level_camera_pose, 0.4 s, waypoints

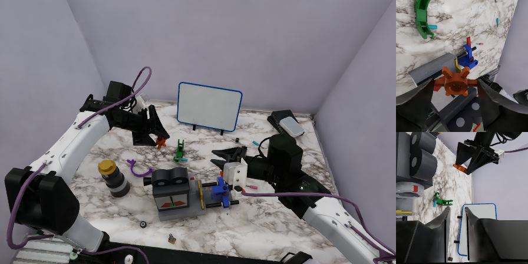R 67 508 318, -94 20 28, 1 -80 60, 21. L -118 577 440, 63 70 33, 74 -67 1, 65. Camera 810, 2 78 63, 100 -3 0
R517627329406520528501420560021 L470644360563570533574433501065

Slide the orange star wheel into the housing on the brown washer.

R503616333404495527519416552021 L476625352577547544550414503053
